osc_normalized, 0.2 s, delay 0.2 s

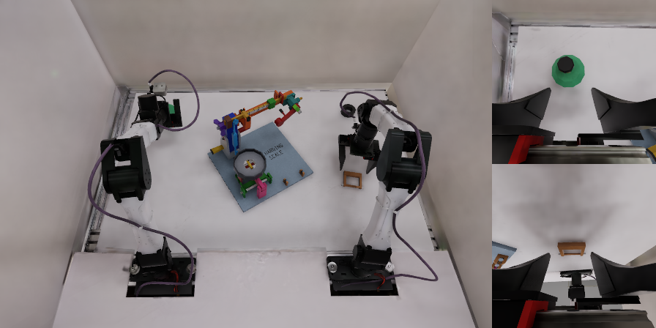R 338 -344 38, -13 1 -99, -18 -98 1, 87. L 547 353 74, 82 2 -58, 3 -100 1, 92. Camera -169 41 950, 50 1 -87, -1 -100 -1

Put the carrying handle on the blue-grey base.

[0.036, -0.009, -0.017, 0.008, 0.018, -0.001, -0.86, 0.000, 0.000, 0.000, 0.000, 0.000, 0.000, -0.97]
